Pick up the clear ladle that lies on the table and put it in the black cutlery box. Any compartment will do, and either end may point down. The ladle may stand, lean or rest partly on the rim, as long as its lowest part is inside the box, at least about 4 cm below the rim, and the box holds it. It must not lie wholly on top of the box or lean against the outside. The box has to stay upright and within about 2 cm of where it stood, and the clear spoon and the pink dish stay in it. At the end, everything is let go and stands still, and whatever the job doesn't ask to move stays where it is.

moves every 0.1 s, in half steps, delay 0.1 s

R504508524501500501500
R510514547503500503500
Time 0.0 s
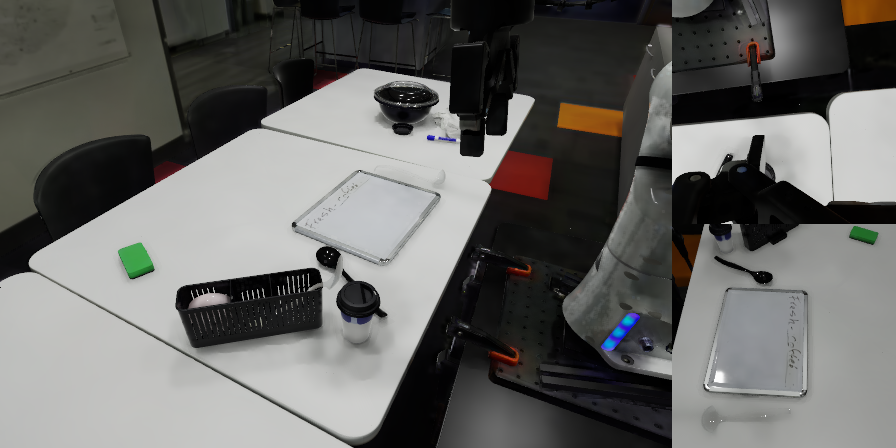C536 R542553354510597479445488417088e653476346

R517528588506498506500
R522538622507498510500
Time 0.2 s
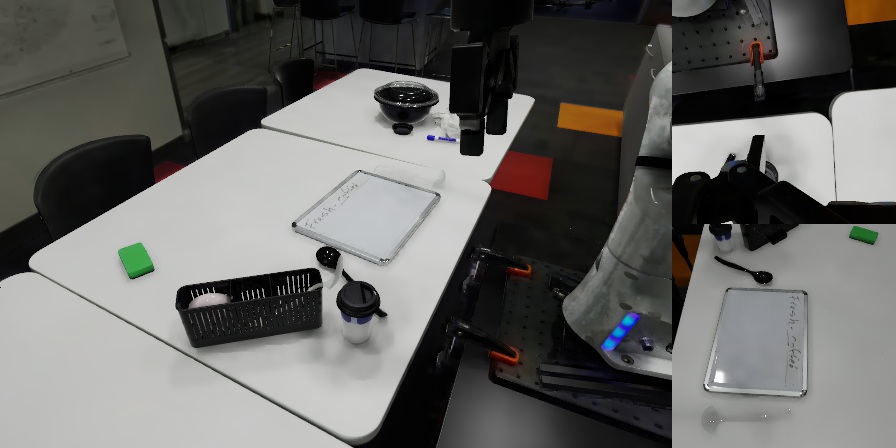C536 R543553356510597480445488417088e653476346

R528546644508496514500
R532550651510496516500
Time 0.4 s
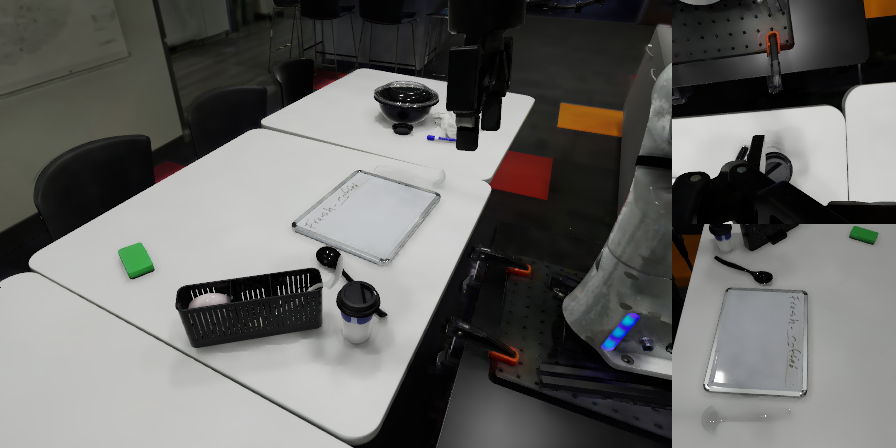C536 R544556365509598481446489417088e653476346

R535550651511496517500
R535550651511496517500
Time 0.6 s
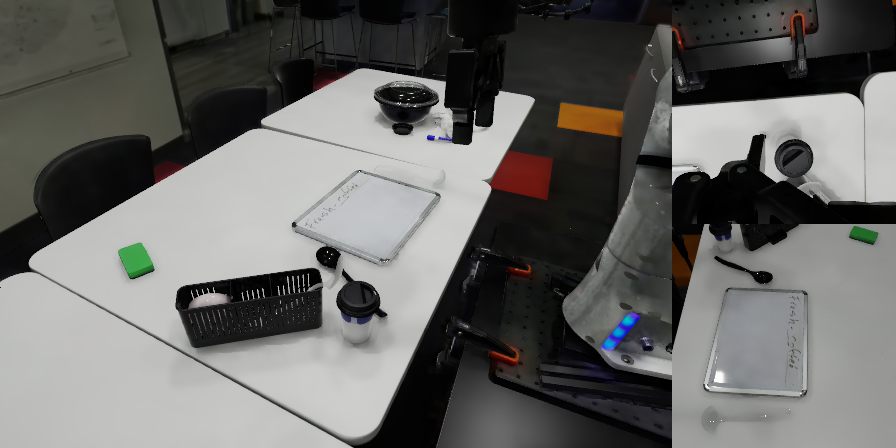C536 R546559376506598483446489416088e653476345

R535550651511496517500
R535550651513494516500
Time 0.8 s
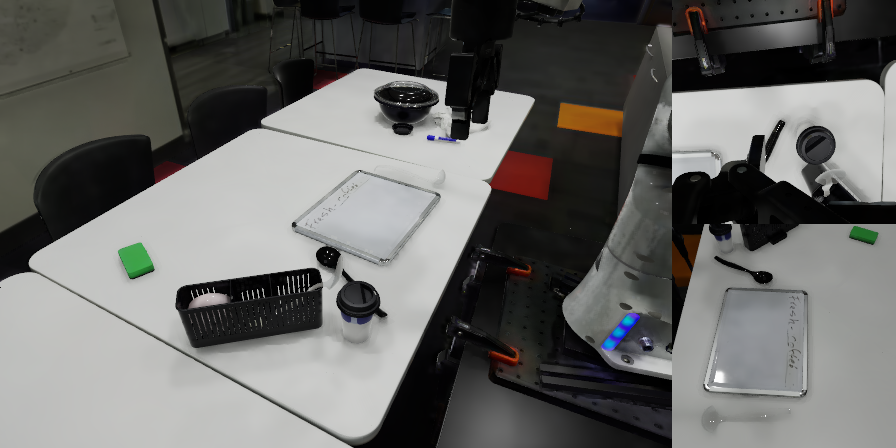C536 R548563387503599485447489416088e652476344

R533550650513494516500
R532552651513494513500
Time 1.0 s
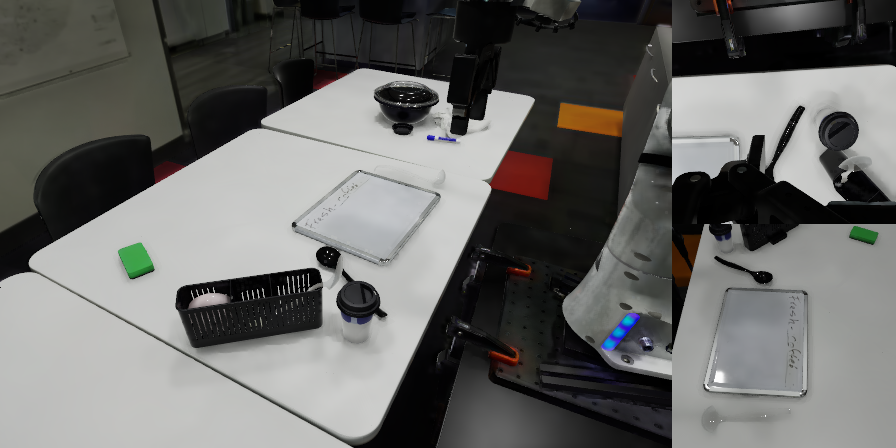C536 R550566399499599488448489415088e651476343

R530552653511494511500
R532554654511494511500
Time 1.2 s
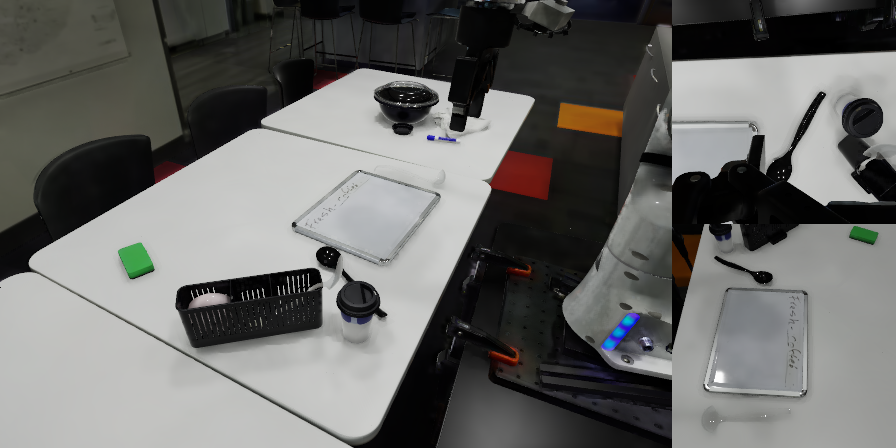C536 R553569409495599491449490415088e649474344

R530554656511494511500
R532554660510494510500
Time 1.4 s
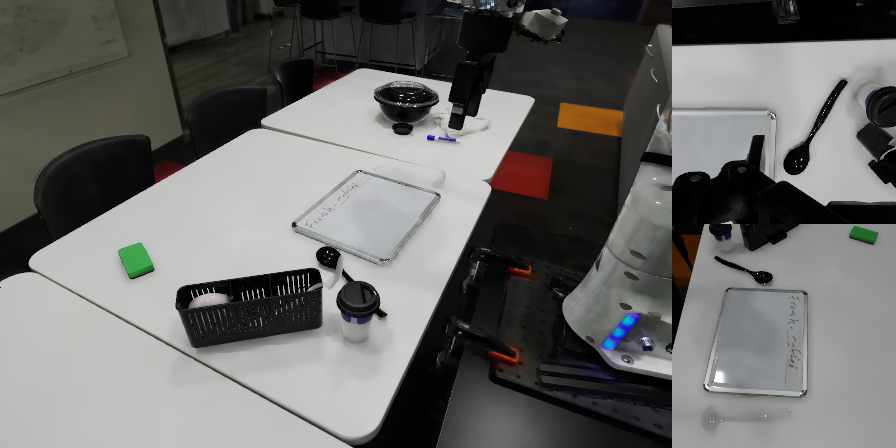C536 R555573420491599494450490414088e645472346

R532552663511496509500
R533554664513496507500
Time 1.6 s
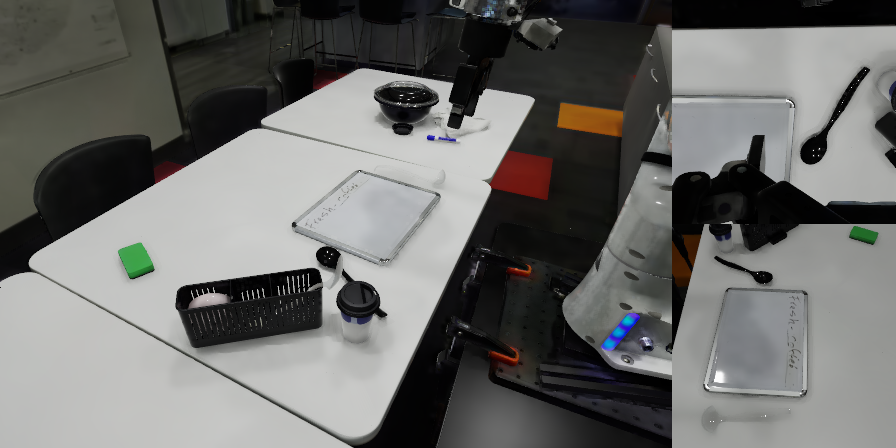C536 R557577430487599496451490413088e641469351

R535556666513494507500
R533560664511494506500
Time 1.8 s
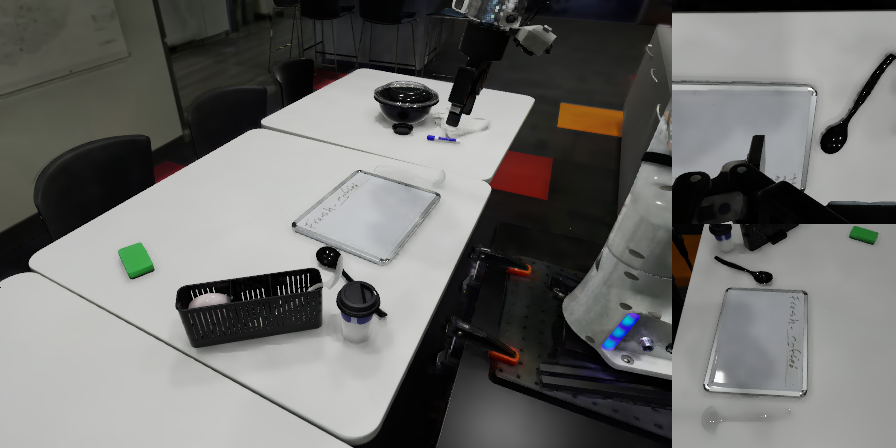C536 R559580441484599498451491413088e636467356

R529562663510494507500
R523564663511494509500
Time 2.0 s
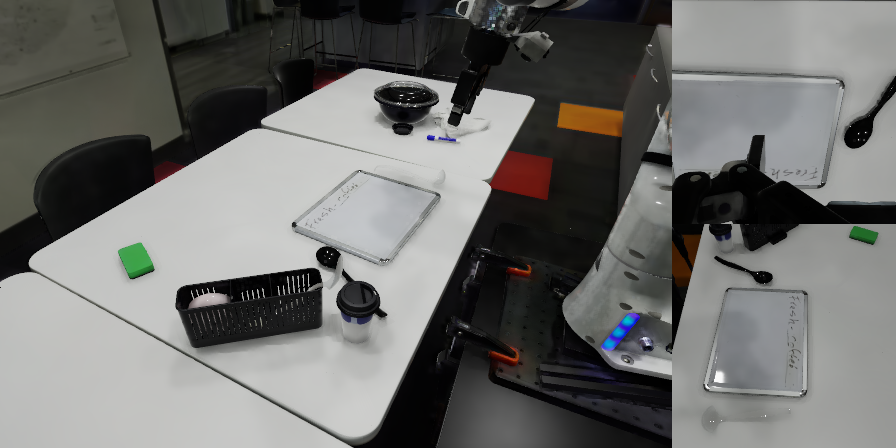C536 R562585452482598501452492412088e630465363

R520566663513494507500
R523570666514494506500
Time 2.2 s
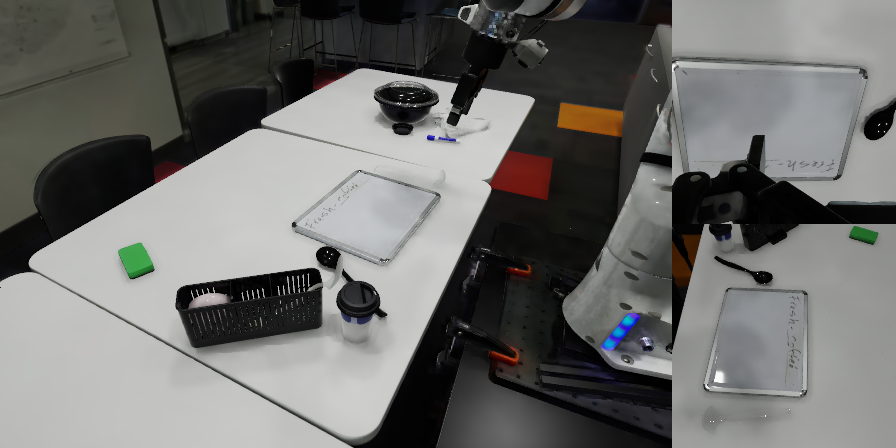C536 R564589462477597502453491412088e623464370

R526574666514494503500
R529576668517494500500
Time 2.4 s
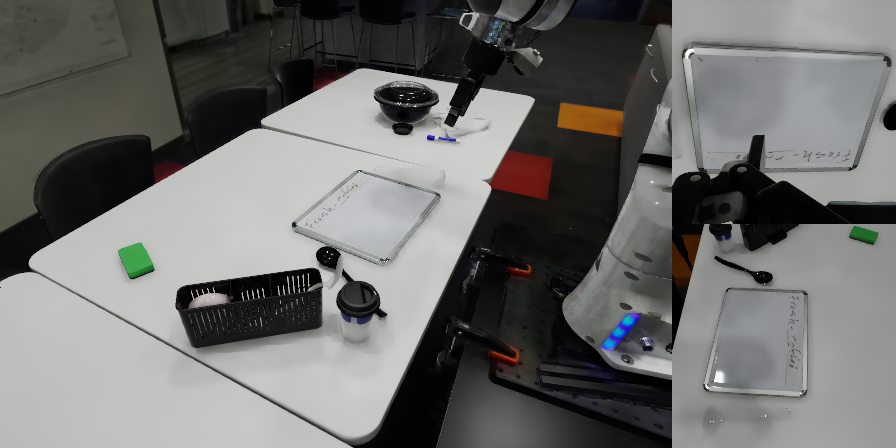C536 R565593472472596503454490412088e613464378

R530584667517494497500
R530592661514492497500
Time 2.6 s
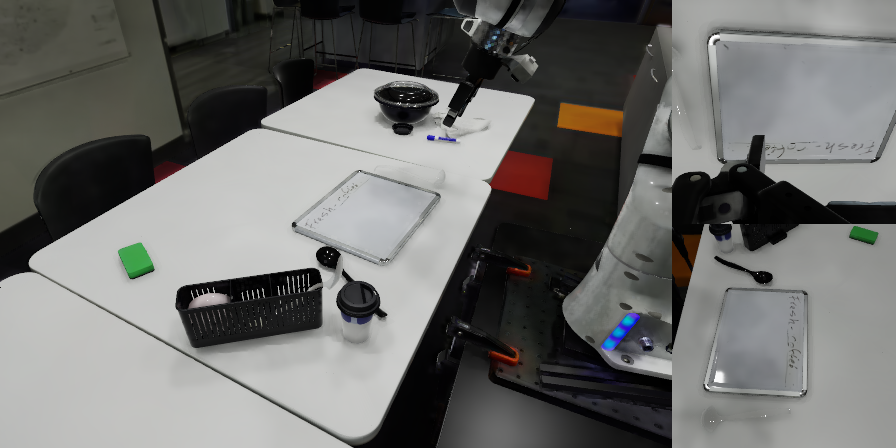C536 R567598483470595508454493412088e600467385

R529602651508492500500
R526608646507492504500
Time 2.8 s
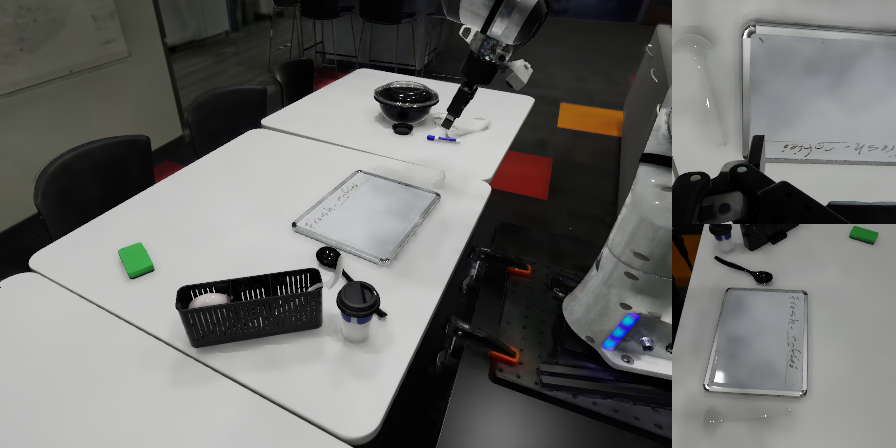C536 R569604494471595511454496411088e589472393

R522614642507492507500
R519616639507492510500
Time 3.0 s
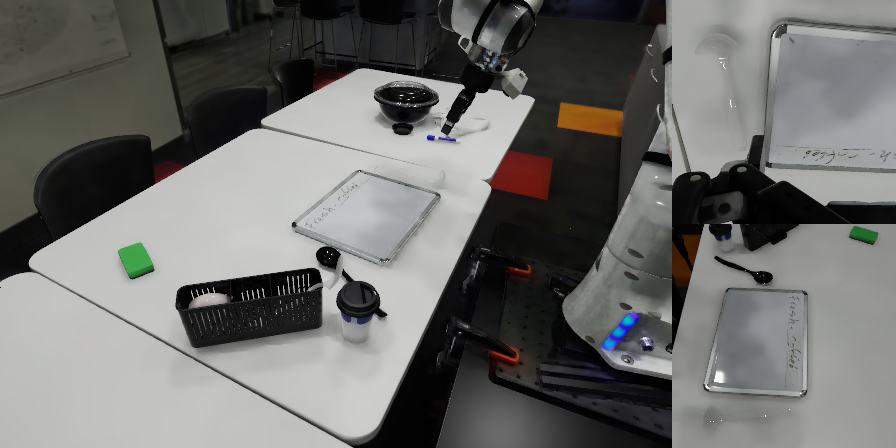C536 R572611503470595513455498411088e582479402

R515612634507494510500
R514608630508494511500
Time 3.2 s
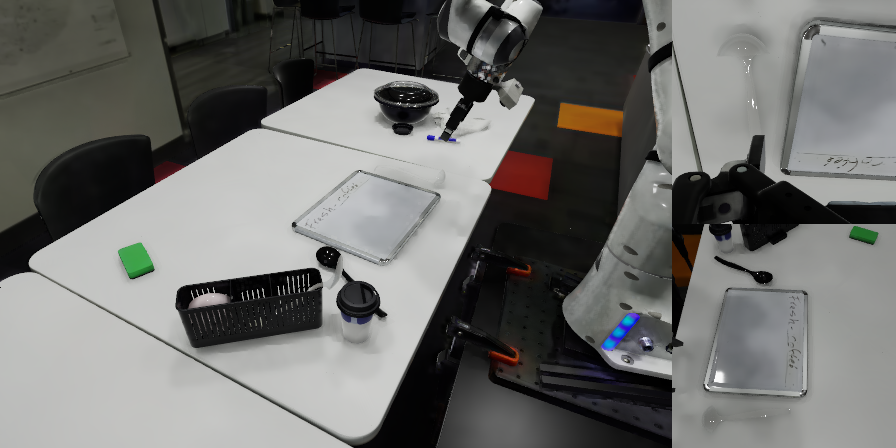C536 R574620512469594514456498410088e579487411

R508592613507494510500
R504576598507494510500
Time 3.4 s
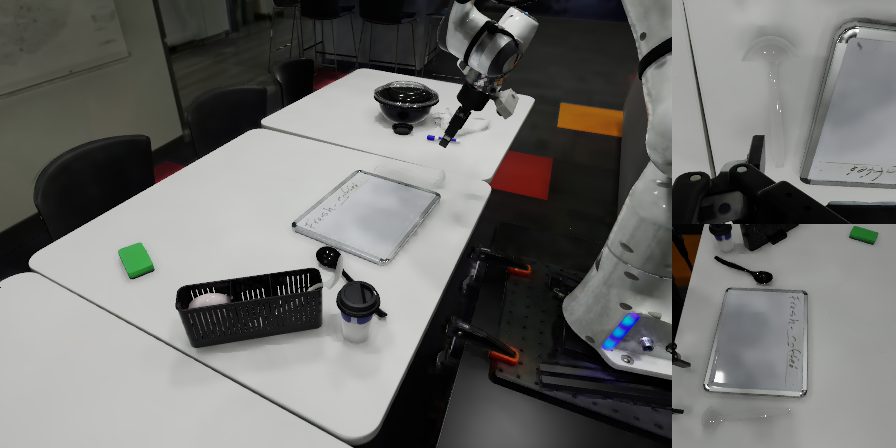C536 R576628520467593515456499410088e579495419

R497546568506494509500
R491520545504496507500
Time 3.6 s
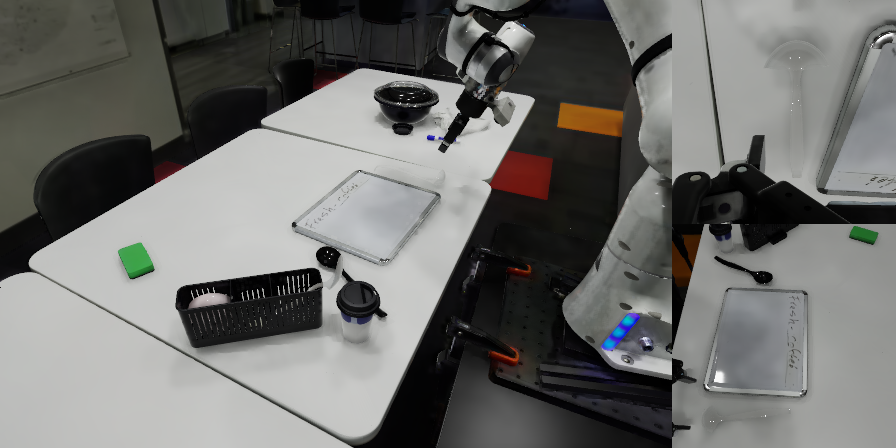C536 R577634526466593515457499410088e579502424

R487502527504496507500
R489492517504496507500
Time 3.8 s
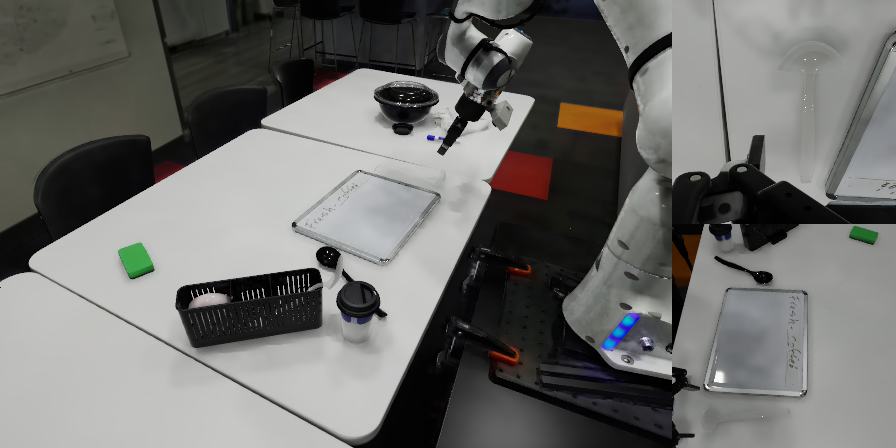C536 R577636529466593516457499410088e579505426

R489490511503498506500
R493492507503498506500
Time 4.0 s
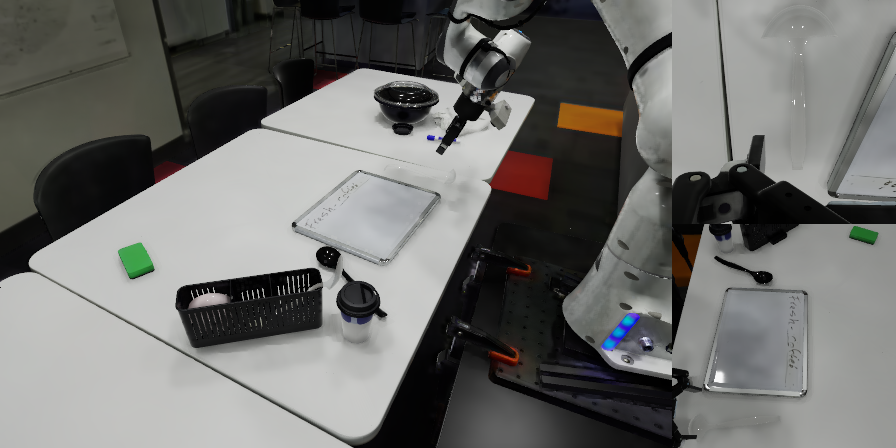C536 R577636529465592516458500409088e579506427

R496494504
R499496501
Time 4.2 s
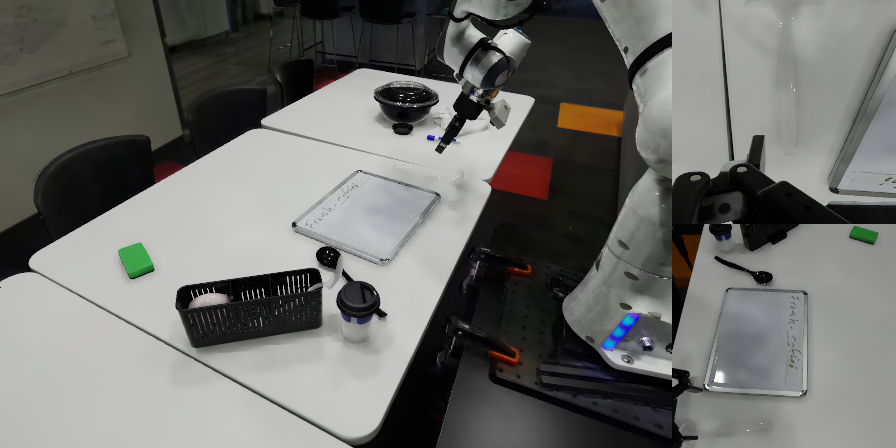C536 R576636530464592517458500409088e580506427

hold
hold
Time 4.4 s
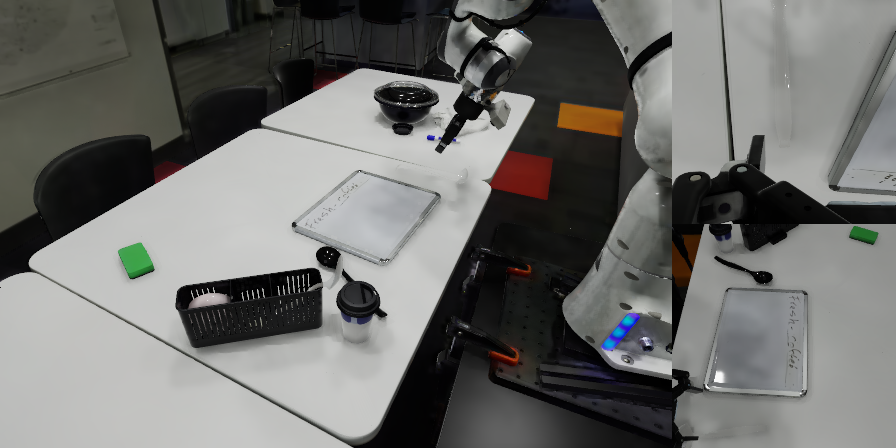C536 R576636530463592517458500409088e580506427

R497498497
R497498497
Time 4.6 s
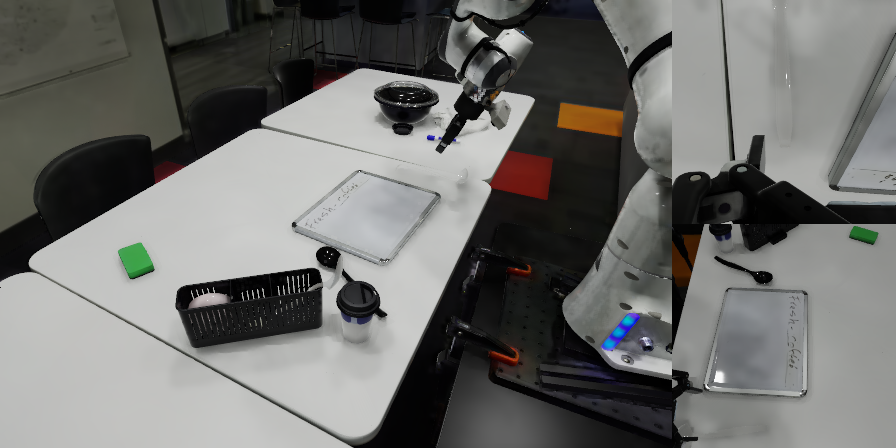C536 R576636531463591517458500409088e580506427

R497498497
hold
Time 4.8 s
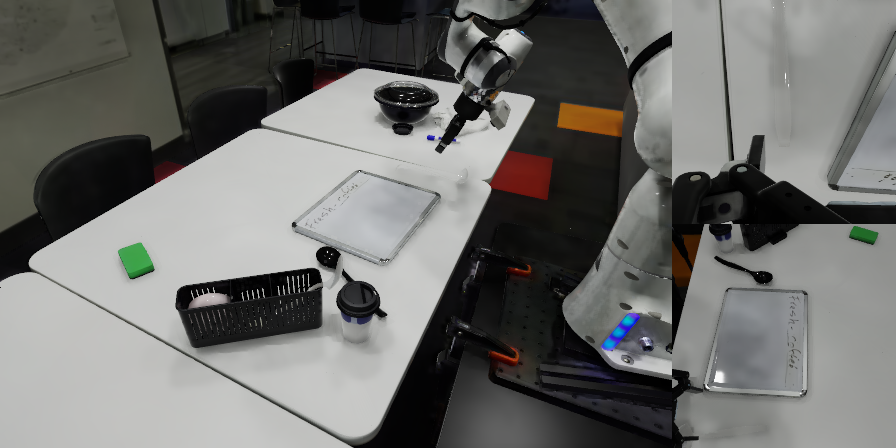C536 R576636530463591517459500409088e580506427

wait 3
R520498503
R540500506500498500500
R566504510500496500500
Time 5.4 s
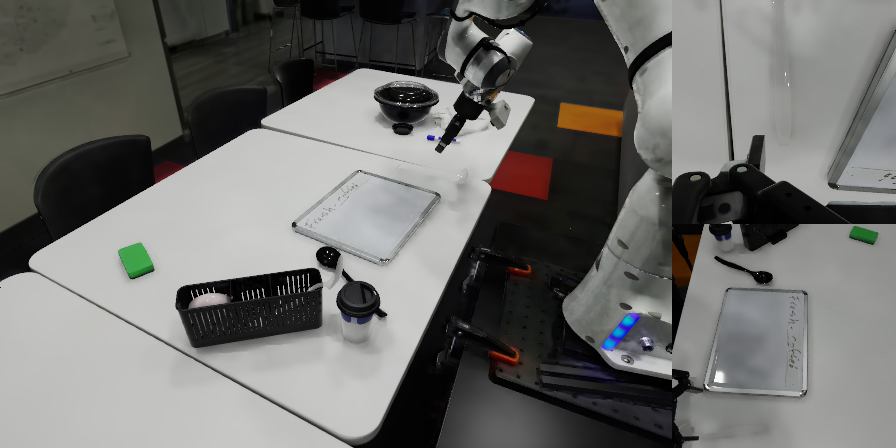C536 R576635531463591517459500409088e581506427

R586506513500494500500
R588506515497494500500
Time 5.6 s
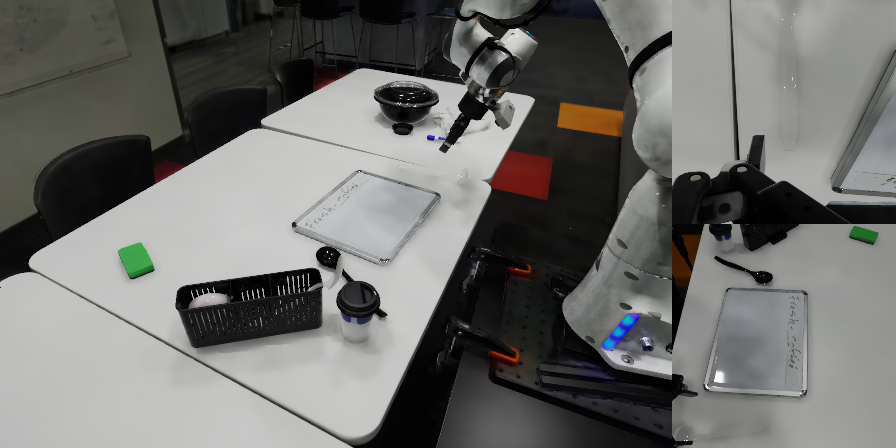C536 R581636531463591517459500409088e583506428

R579508515499492499500
R552510510497494497500
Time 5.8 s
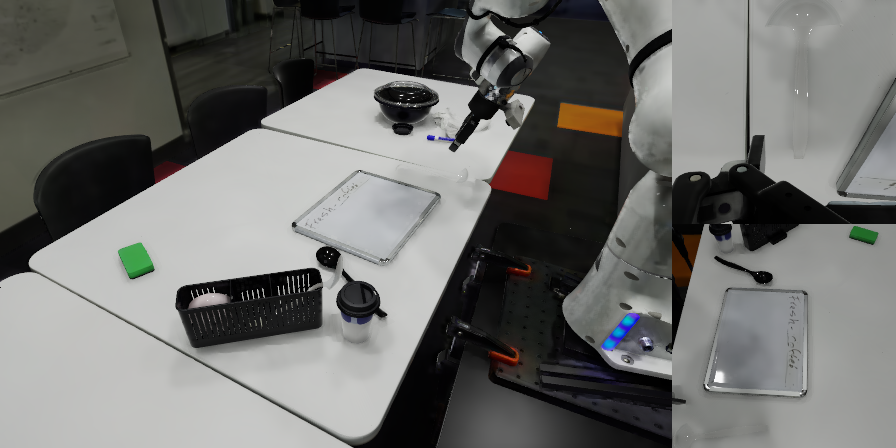C536 R587635532461591517459500409088e586506429

R527514507497494494500
R508518503496494493500
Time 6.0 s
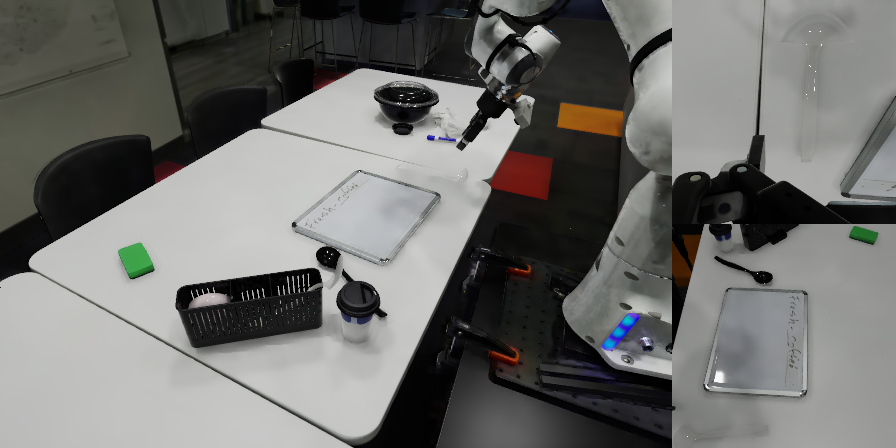C536 R591634533460590518460500408088e588506430

R503518500496494493500
R503518500496496493500
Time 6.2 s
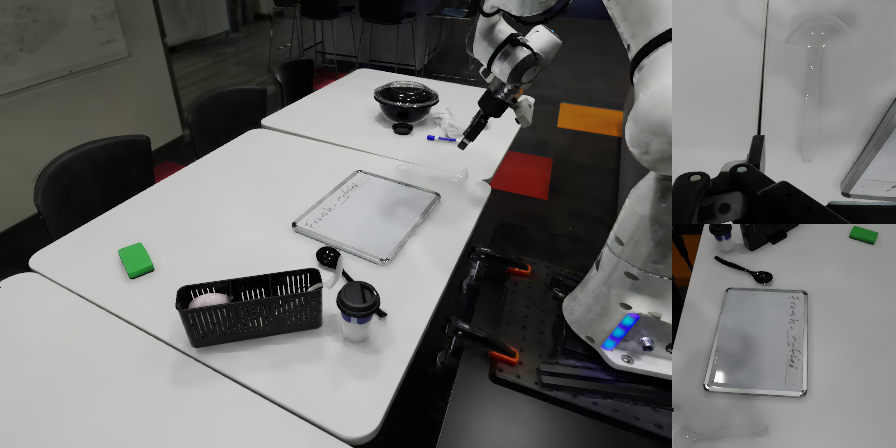C536 R592634533460590517460500408088e589506430

R504518499496496493500
R504516501496498496500
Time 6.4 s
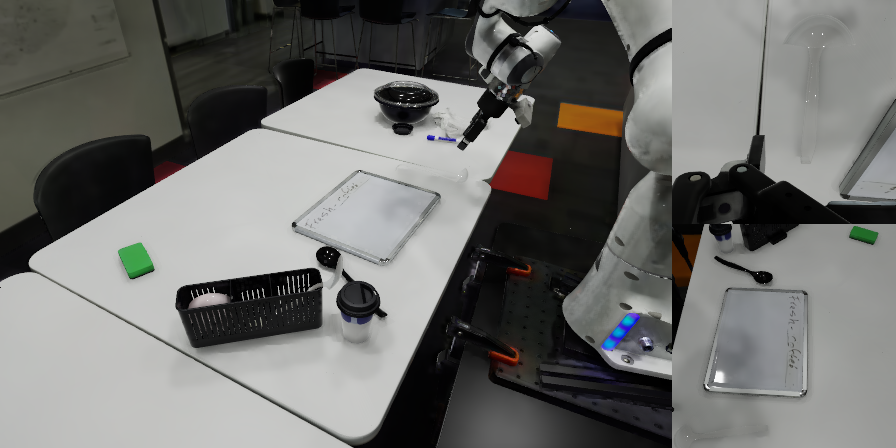C536 R592635533461590517461500408088e588507431

R504512501
R504506501
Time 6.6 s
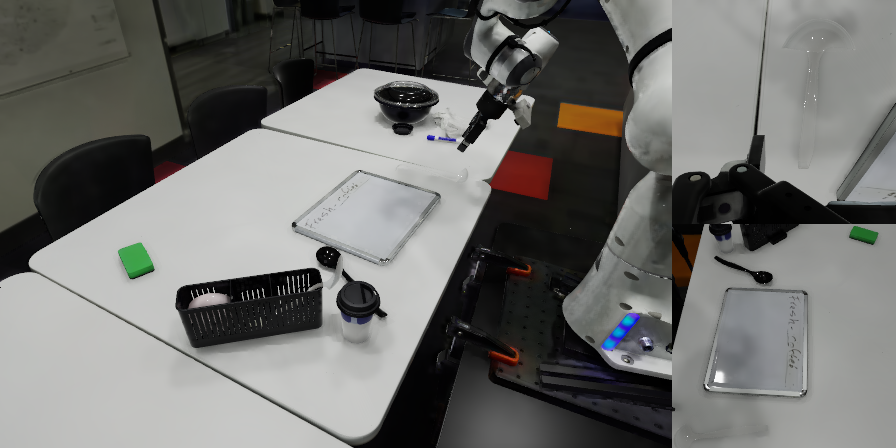C536 R592636533461591516463500407088e588508431

R504500501
R504496501
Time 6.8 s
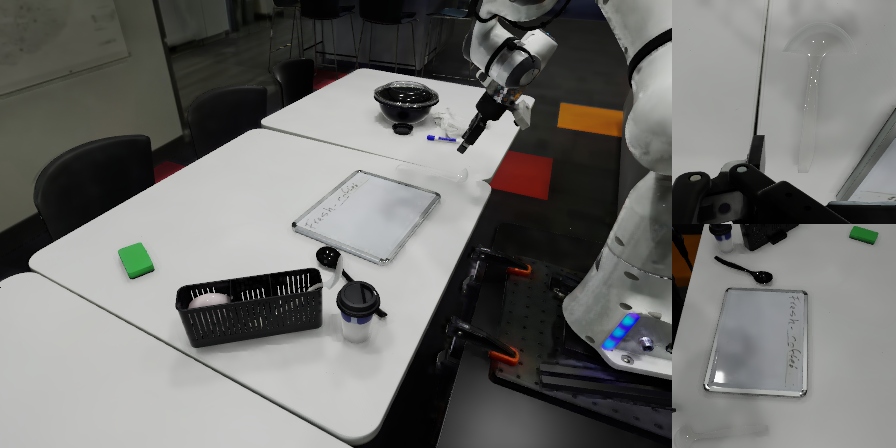C536 R592637533462591515463500407088e588508431

R501496499
R500496497
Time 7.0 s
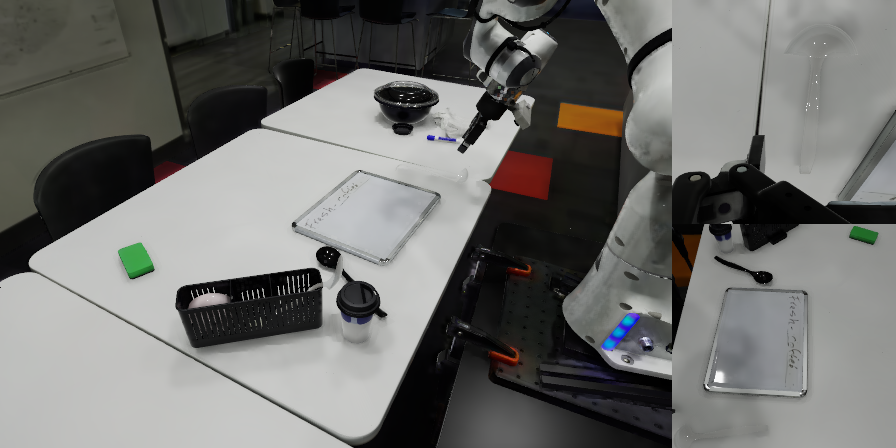C536 R592637533462591515462500407088e588509432

hold
hold
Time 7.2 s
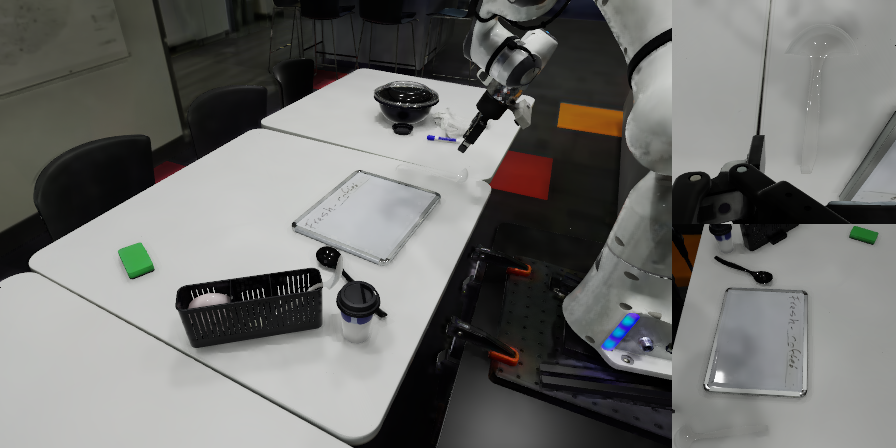C536 R592637534462591515462499408088e588509432

hold
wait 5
R489516503501500501488
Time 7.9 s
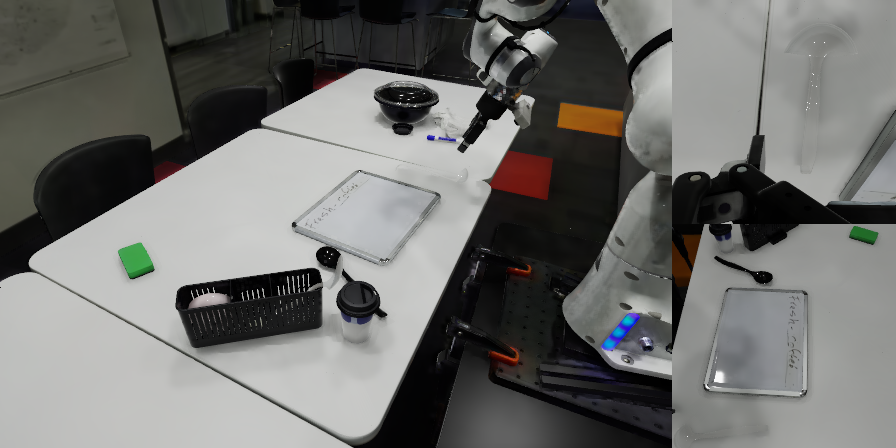C536 R592637533462591515462499408088e588509431

R477530508503500506488
R460554517504500507468
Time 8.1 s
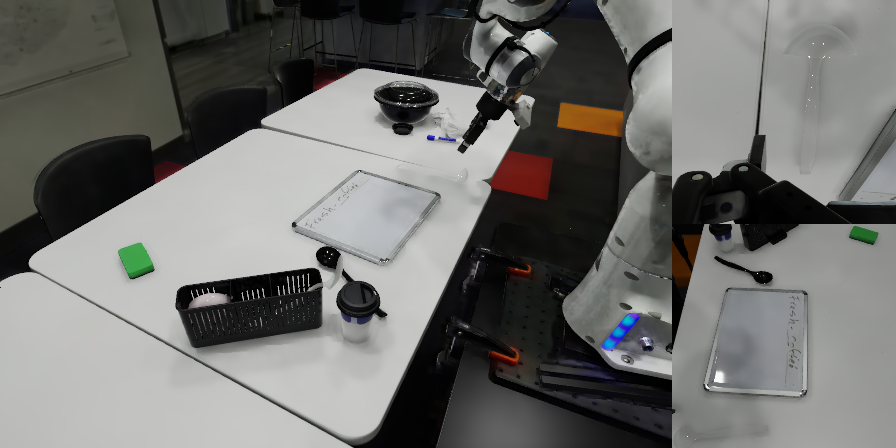C536 R592637533462591515462499408082e588509432

R446574525506500511478
R452570534508500511479
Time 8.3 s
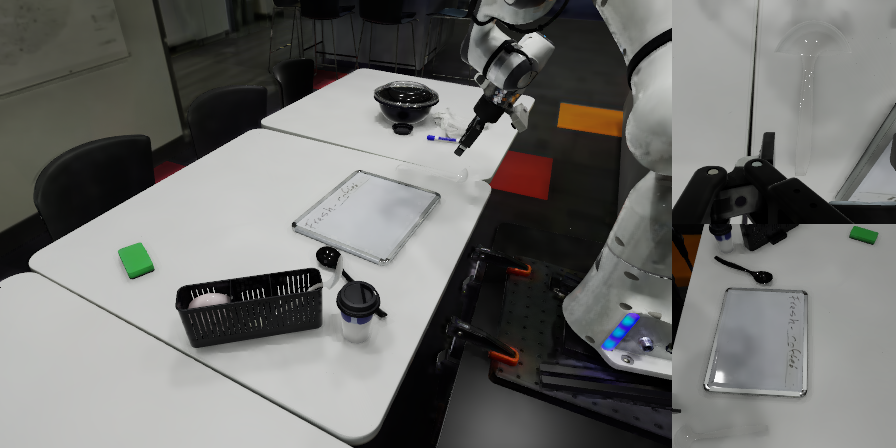C536 R589640532461591514462497408071e587510432

R457576542511500511469
R463572548513500510478
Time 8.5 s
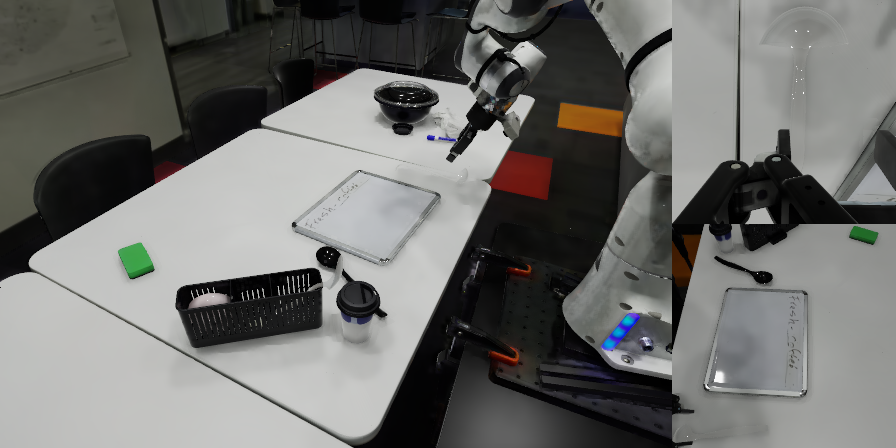C536 R584645532458590513462496408056e587514433

R471562548514500509481
R476558547513500507485
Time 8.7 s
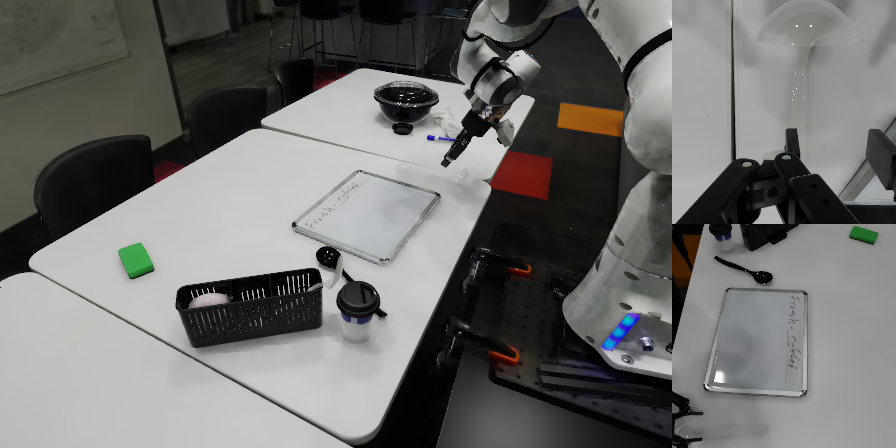C536 R582649533457589513462495408044e587517435

R481552544513500507494
R484546541511500506500
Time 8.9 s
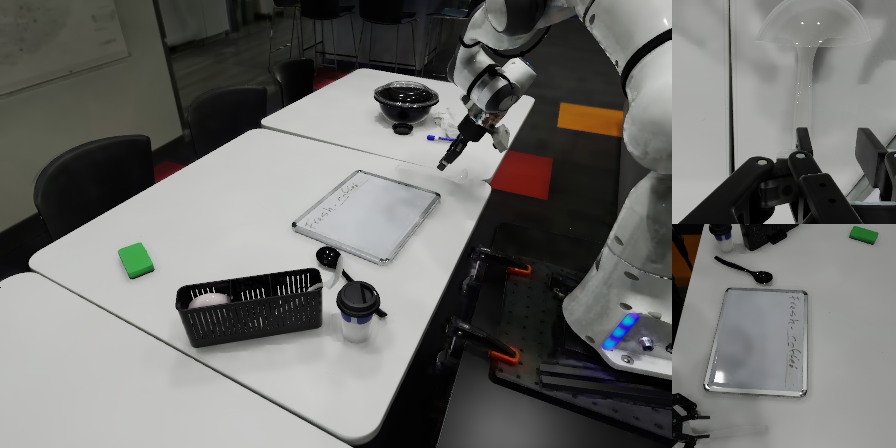C536 R580653534456588514462496407034e587521436

R489538537513500504500
R493532535511500503500
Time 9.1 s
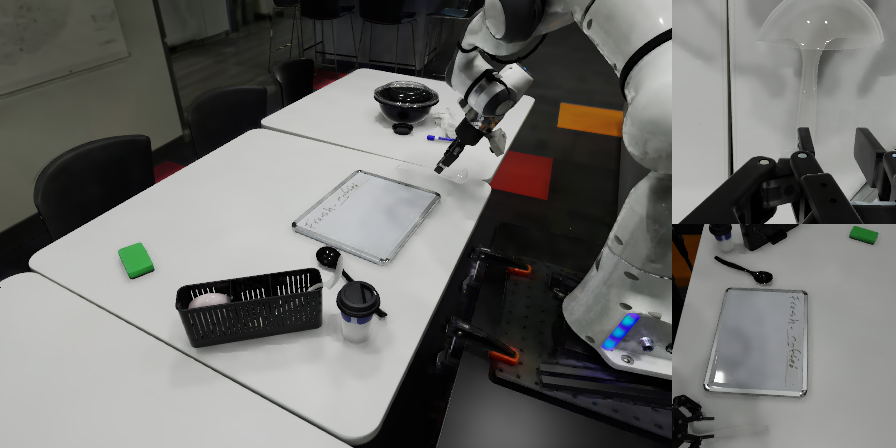C536 R578656535455588514463496407033e587524437

R493530532511502503500
R494528531511502503500
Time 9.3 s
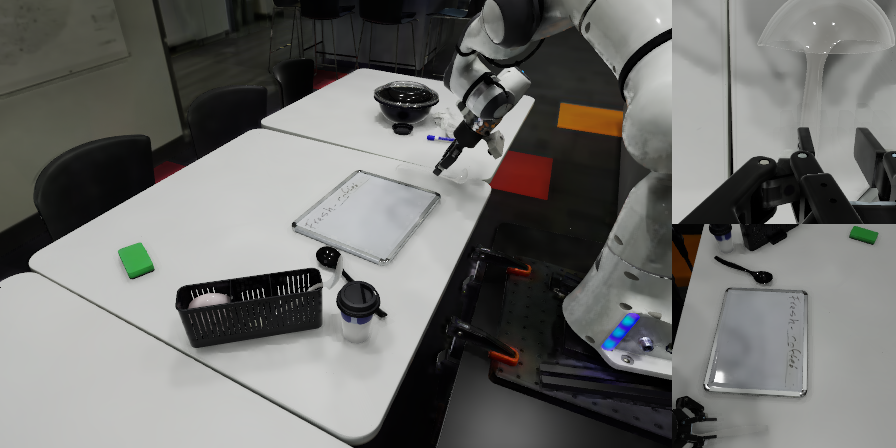C536 R578658536455588514463496407033e587525437

R494528528510502504500
R494528528510502504500
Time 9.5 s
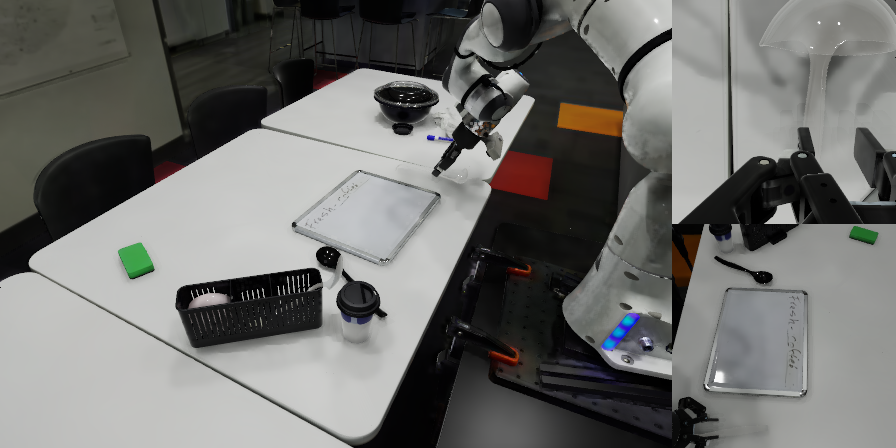C536 R577659536455588514463496407033e587527438

R496528530510502504500
R498524527508502503500
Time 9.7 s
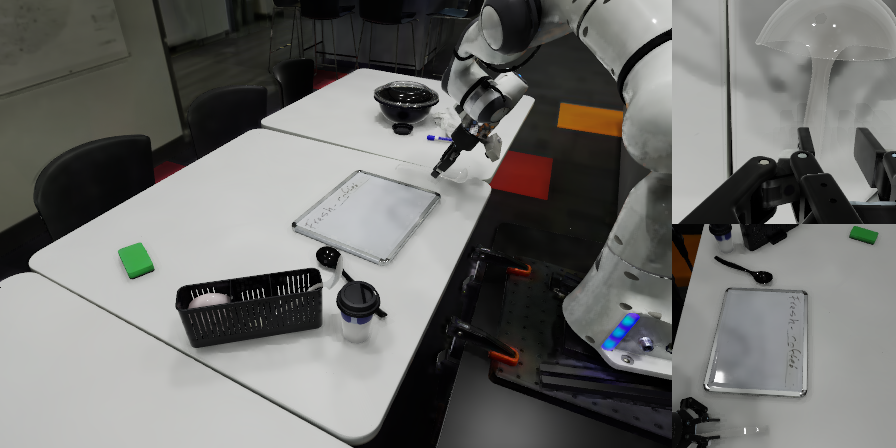C536 R577660536454588515463496407033e587528438

R500524523508502503500
R500524520508502503500
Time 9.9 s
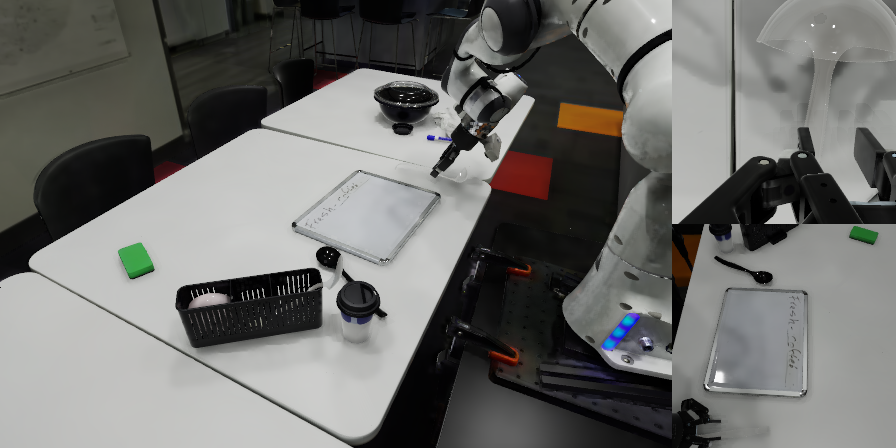C536 R577660537454588515463497407033e587528438

R500522517508502503500
R500522517508502503500
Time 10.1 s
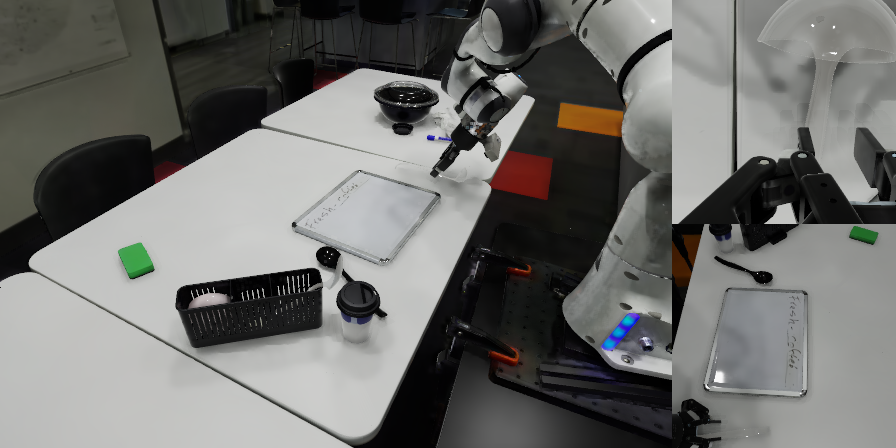C536 R576660537454588515463497407033e587528438

R500522517507502501500
R501522513507502501500
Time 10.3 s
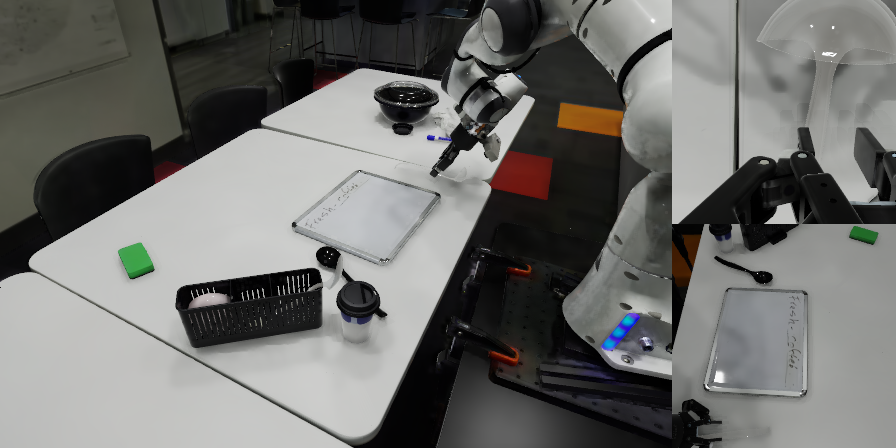C536 R576660538454587516463498407033e588529438

R501522507
R501520501
